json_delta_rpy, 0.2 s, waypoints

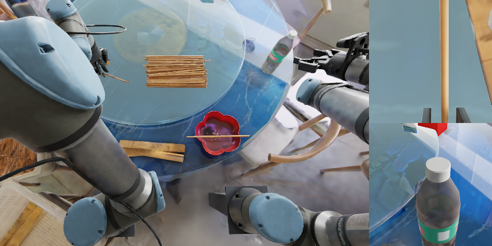R 533 -464 199, 75 31 -58, 38 -93 -1, 87. L 574 342 47, 0 0 -100, 92 -39 0, 25. Camera 77 0 753, 34 -2 -94, -2 -100 1

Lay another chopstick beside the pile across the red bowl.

{"right": {"grip": 1.00}, "left": {"position": {"x": -0.4, "y": -1.3, "z": -3.9}, "grip": 0.00}}
